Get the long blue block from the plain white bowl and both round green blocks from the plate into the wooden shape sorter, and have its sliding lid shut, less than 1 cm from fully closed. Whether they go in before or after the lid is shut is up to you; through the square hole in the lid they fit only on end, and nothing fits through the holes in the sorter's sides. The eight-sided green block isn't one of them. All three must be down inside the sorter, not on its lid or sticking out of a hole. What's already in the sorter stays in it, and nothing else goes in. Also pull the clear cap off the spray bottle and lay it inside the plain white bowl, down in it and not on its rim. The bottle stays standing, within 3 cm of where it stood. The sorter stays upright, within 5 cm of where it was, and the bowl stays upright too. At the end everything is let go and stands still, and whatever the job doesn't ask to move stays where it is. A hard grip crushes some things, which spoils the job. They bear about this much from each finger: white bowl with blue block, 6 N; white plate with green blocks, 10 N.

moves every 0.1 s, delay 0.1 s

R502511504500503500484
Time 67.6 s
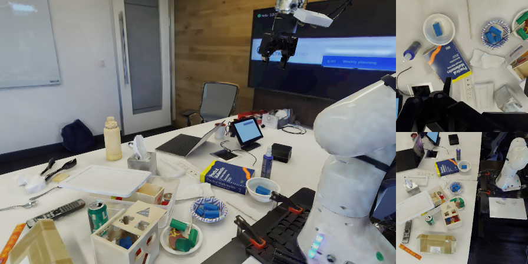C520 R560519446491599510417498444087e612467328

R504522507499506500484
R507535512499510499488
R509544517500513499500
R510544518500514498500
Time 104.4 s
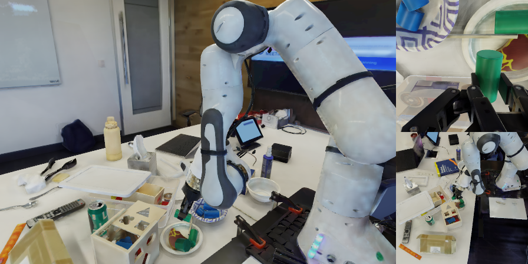C520 R488645422472594518477512403029e528489397

R504431491493502489490
R490438483492503487490
R478445476491504486490
R468460471492506488490
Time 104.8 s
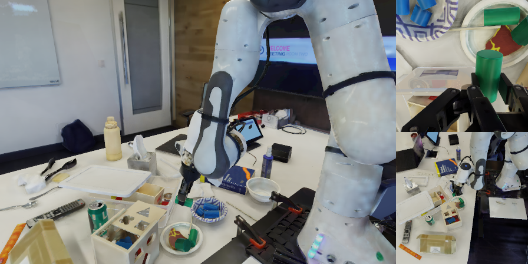C520 R488627419483598512476508403029e541471386

R461473469493507490490
R464485476494508492490
R464495482496508493490
R462500485497509494490
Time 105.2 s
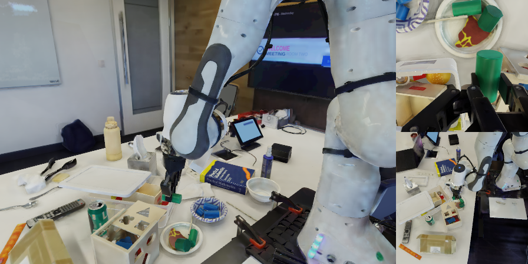C520 R478617408492600505473503404029e546464374

R463503488498508495490
R460507486499508495490
R458510485499508495490
R460511486499508495490
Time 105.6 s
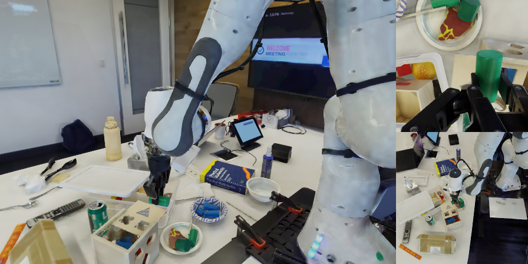C520 R469616401496600502468500405029e544465372

R462511488499508496490
R465511491500507497490
R469511494500507497490
R473510495500506497490
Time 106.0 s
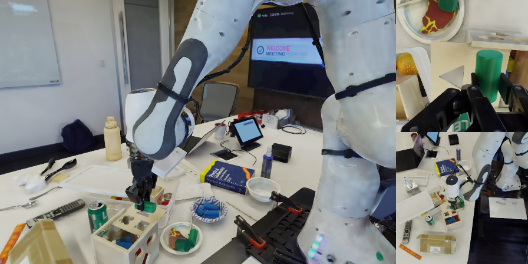C520 R460616395498600501464500407029e539468369

R477509497500505497490
R481509499500505497490
R483508500500504498490
R485508501500504498490
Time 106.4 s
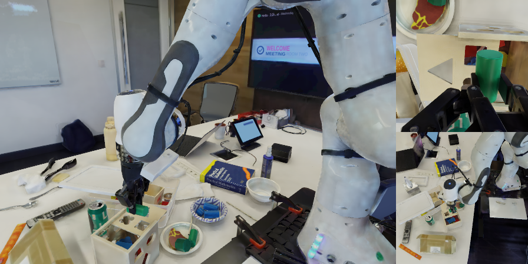C520 R455617392499600500462500407029e536470368

R485508501500504498490
R485507500500505498490
R485507500500505498490
R487507501500504498490
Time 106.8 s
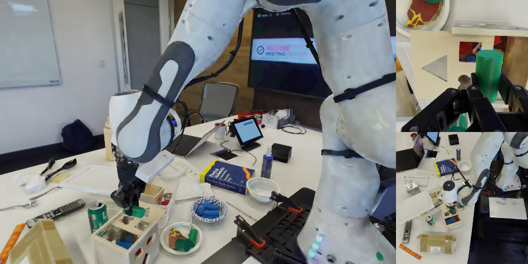C520 R452617391499600499461499408029e534471368

R490507503500503498490
R492508505501503498490
R493507506501503498490
R493507506501503498490
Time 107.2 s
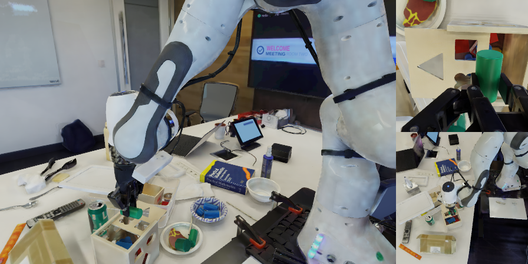C520 R451618390499600499461499408029e534472368

R493507506501503498490
R494506506501503498490
R496505506
R498503505
